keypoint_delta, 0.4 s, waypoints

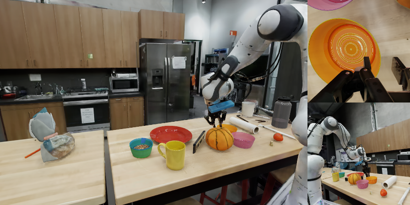R 397 394 935, 27 96 1, -96 27 -9, 36. Camera 451, 0 24 97, 100 1 0

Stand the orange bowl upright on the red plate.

R506514496493503503502499503
